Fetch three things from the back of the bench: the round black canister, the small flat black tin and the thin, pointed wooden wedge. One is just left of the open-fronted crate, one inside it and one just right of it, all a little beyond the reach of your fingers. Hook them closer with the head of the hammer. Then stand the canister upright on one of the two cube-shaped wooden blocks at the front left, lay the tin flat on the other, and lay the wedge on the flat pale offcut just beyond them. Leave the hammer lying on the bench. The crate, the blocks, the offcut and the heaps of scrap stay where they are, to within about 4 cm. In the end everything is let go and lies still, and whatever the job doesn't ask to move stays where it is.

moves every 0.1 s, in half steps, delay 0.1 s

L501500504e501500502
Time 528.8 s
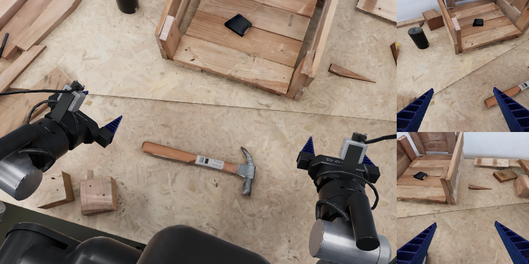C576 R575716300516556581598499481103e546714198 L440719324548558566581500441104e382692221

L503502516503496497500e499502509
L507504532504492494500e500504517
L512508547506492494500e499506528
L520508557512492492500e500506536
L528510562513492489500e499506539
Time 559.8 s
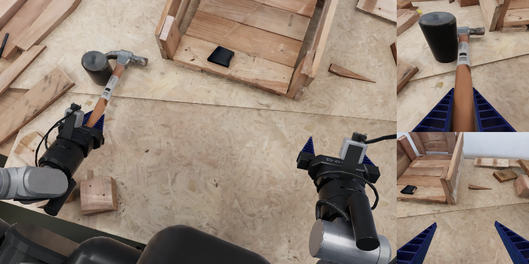C576 R575716300516556581598499481103e546714198 L425764331527551581595500468033e376667267

L505468502
L503466503
L503466503
L503466503
L504474501
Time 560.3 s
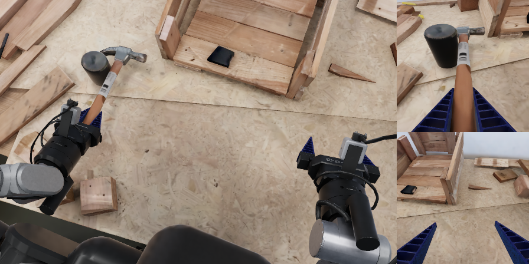C576 R575716300516556581598499481103e546714198 L425757332527552581595500468033e374661268

L505486502
L503496501
hold
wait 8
L520506491500504500490e503510501
L570518471501512497490e511542502
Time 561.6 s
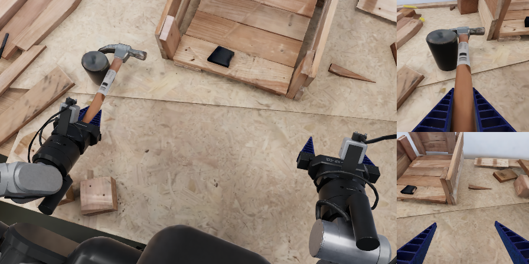C576 R575716300516556581598499481103e546714198 L425755332528551582595500468033e374661268

L632528441503520497490e526578502
L673526420504524494490e540602499
L678514414504524494490e550602497
L652498426505520496490e549584495
L599492450503512497490e535554496
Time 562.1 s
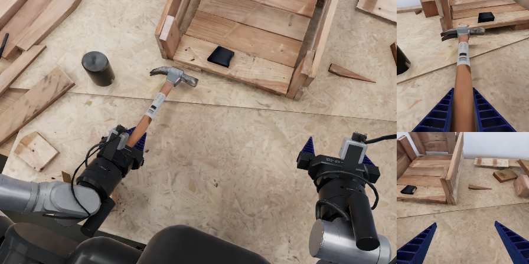C576 R575716300516556581598499481103e546714198 L460759316542547578588500452033e382679268

L541496477e516522498
L509500495
L503500497
L505500496
L505500496
L505500496
L504500499
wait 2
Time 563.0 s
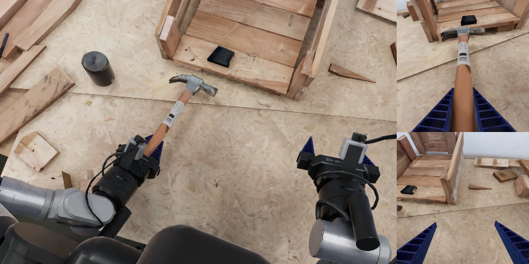C576 R575716300516556581598499481103e546714198 L469759312545546577586500449033e386685267

hold
L506502500e504506499
L522510501501498497490e520524497
L543522502503492497490e542548494
L562528502506490498490e564566490
L578532494504490499490e580572487
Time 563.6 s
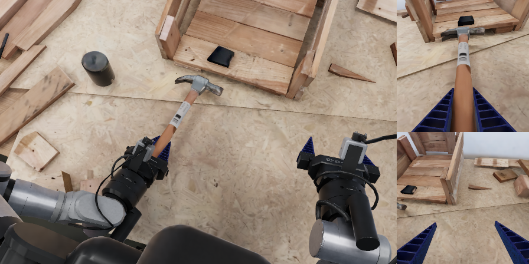C576 R575716300516556581598499481103e546714198 L475761311544544579587499452033e392692266

L587530489502488499490e593572482
L597526481502486499490e606568476
L599516474502488499490e609558472
L593510469501490502490e603542473
L579504470499492503490e590530473
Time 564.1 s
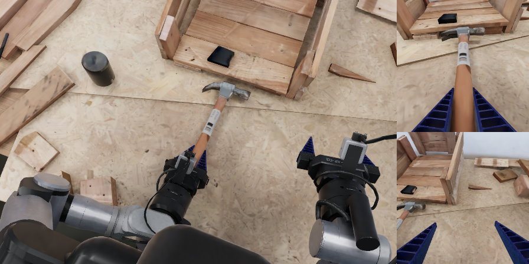C576 R575716300516556581598499481103e546714198 L500767306536542583592499461033e416708261

L563500474498494501490e571518477
L535500486e543510485
L511500496e519504493
hold
hold
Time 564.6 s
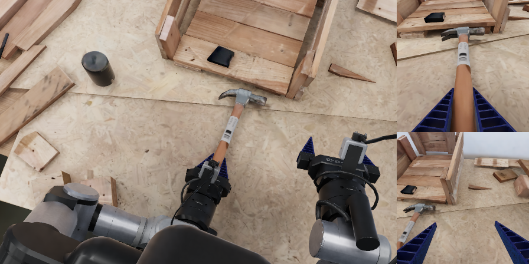C576 R575716300516556581598499481103e546714198 L511767301533543584593499464033e429712257

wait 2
L498506501
L498510501
L501512497
L503510497
L501510497
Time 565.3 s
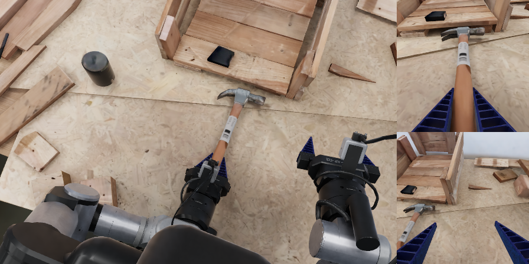C576 R575716300516556581598499481103e546714198 L510769302533543584593499464033e429712257

L501510497
L501510496
L501510496
L501512496
L501512496
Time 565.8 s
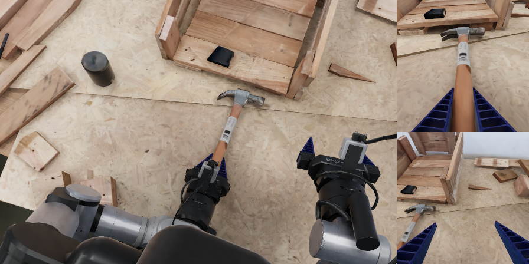C576 R575716300516556581598499481103e546714198 L510771302533543584593499464033e430712256

L501512496500500500490
L501512496
L501510496
L498508494
L498506494
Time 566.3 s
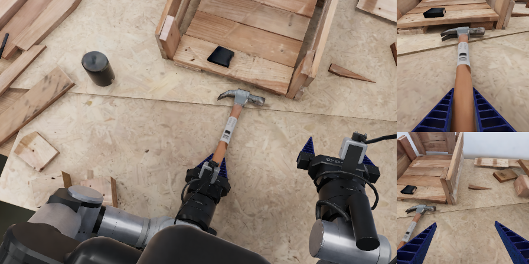C576 R575716300516556581598499481103e546714198 L511772302533542585593499464033e431712256

L498506494e506498504
L500506494e506498504
L500506494
L499506496
L499506496
